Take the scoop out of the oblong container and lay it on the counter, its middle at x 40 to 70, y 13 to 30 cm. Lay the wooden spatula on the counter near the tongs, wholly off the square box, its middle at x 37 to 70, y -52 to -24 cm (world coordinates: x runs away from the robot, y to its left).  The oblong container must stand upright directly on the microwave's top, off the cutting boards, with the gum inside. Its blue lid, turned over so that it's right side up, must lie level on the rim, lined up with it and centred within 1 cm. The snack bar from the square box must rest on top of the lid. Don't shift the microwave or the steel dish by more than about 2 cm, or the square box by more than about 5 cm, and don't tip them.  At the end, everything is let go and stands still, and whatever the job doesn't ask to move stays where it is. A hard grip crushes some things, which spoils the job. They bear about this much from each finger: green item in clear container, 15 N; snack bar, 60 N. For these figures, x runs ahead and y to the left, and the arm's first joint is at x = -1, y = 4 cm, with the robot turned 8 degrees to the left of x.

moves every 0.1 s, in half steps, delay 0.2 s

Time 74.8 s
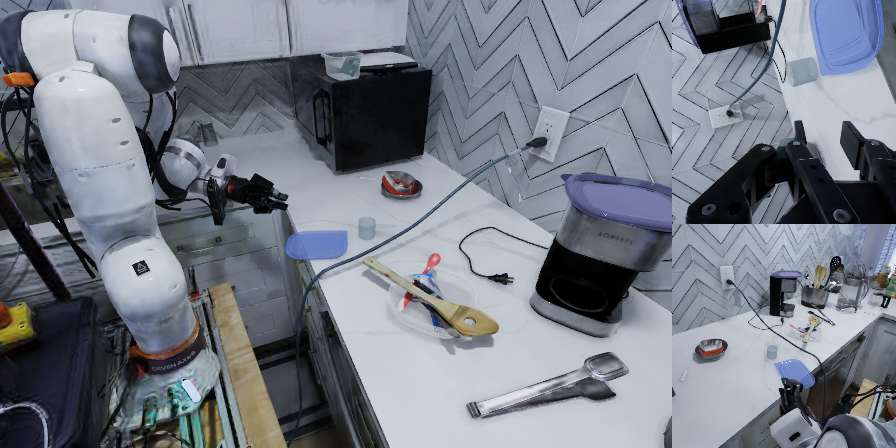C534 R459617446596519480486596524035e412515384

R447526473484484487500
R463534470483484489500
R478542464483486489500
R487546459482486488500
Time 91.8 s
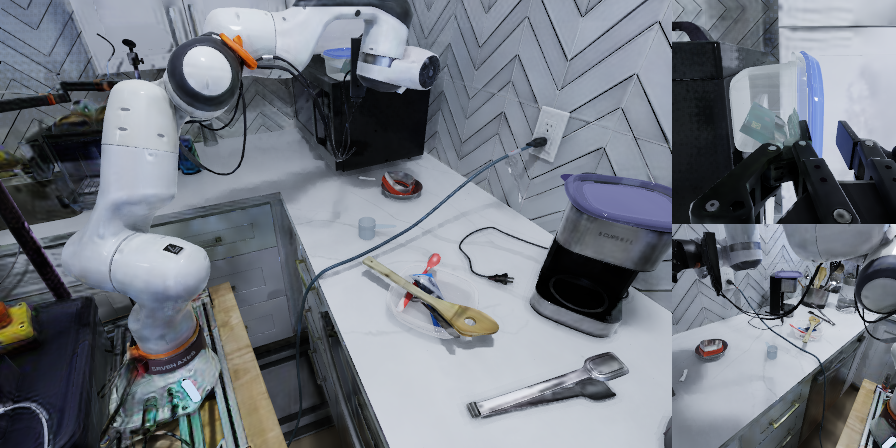C534 R511535527455499589502400500030e438530403

R496502486
R496500473
R496498463
R494496454
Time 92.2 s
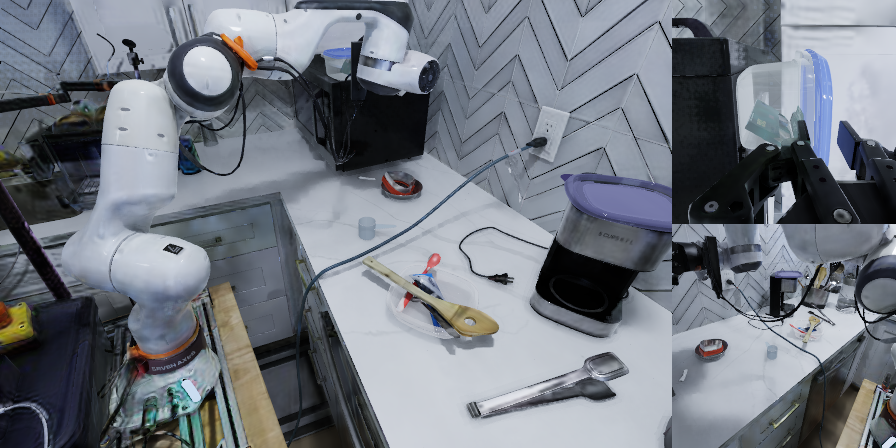C534 R511537526456498590502400499030e438530403

R491496447
R490498446
R489498453
R486492463
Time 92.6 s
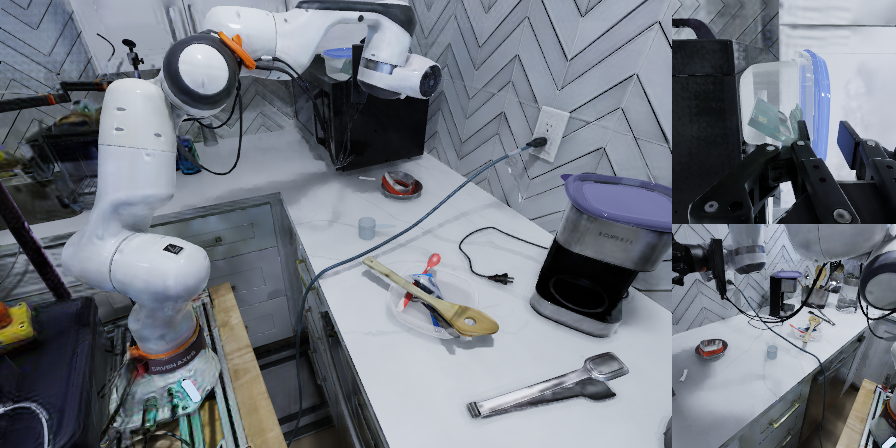C534 R512537522457496590502400497030e437528401

R486484473497496497500
R485476480497496497500
R486472486494496498500
R486480489494496498500
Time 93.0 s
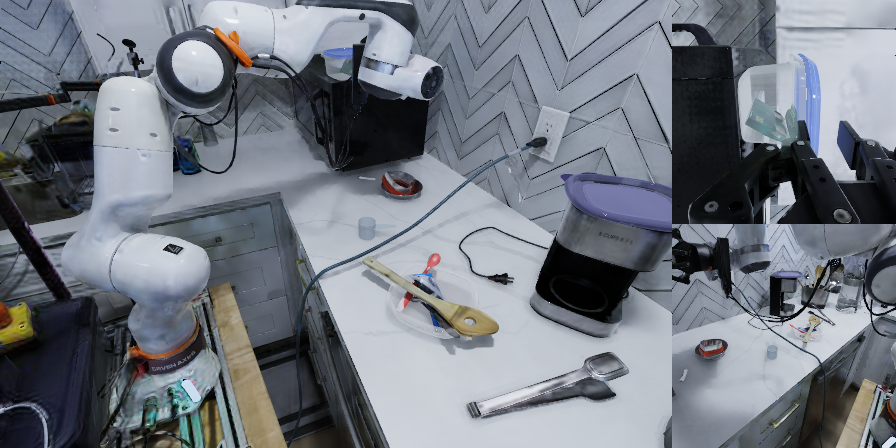C534 R512535519457495590502400496030e437527398

R486486492493496499500
R488492493493496499500
R489496494493496499500
R489498494493496499500
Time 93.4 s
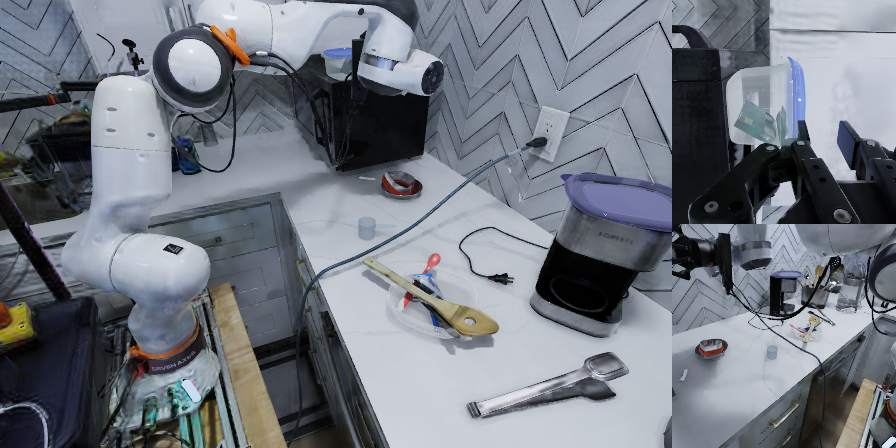C534 R512533518457495590502400495030e437526397

R489498494493496499500
R491496495493496499500
R495494496
R497496497
